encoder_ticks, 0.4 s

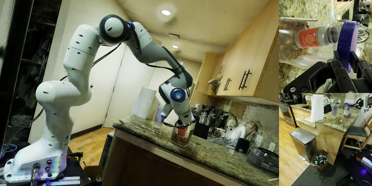R joints -60 5 36 -122 97 145 -32, 662 -203 180, 88 25 -40, 38 12 92, 24. Camera -222 -663 330, 69 72 -8, 71 -64 29
1369,2110,2456,658,3152,3696,1688,24

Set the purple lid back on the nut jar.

1374,2126,2455,664,3124,3709,1712,0
